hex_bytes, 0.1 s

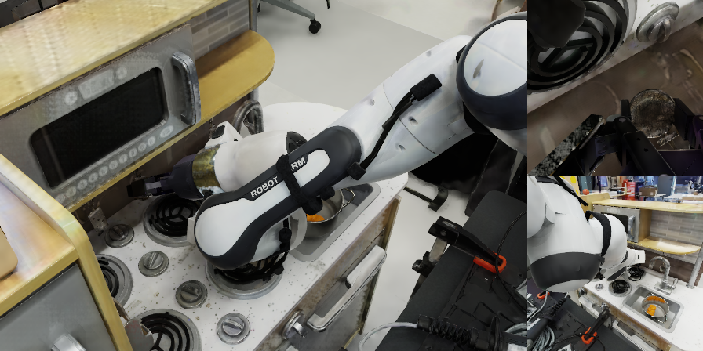R -216 655 627, -79 53 31, -59 -49 -64, 44. Camera 804, 0 70 71, 100 0 0

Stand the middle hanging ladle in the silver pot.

7ED8117ED800800800F52
